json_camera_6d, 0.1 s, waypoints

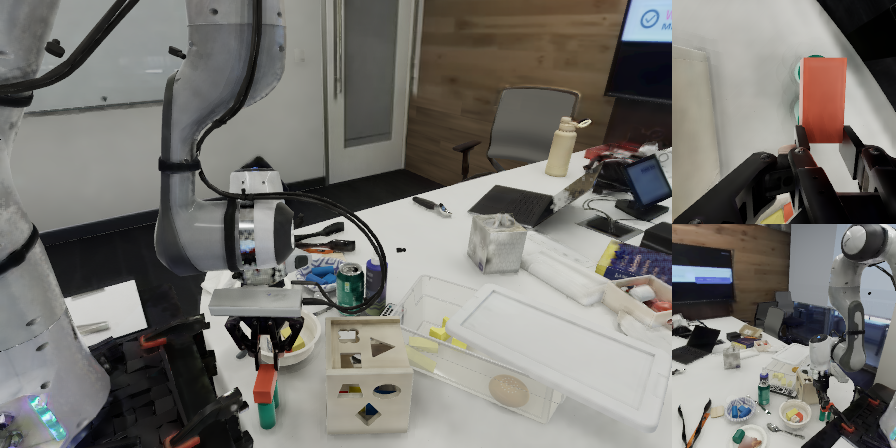R -122 247 727, 1 96 28, -100 0 3, 29. Camera 636, -1 -90 -44
{"arm": {"position": [-0.122, 0.247, 0.727], "rotation": [-0.030, 0.280, -0.960, -0.999, 0.004, 0.033], "gripper": 0.029}}

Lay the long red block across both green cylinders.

{"arm": {"position": [-0.121, 0.247, 0.727], "rotation": [-0.030, 0.281, -0.959, -0.999, 0.001, 0.032], "gripper": 0.069}}
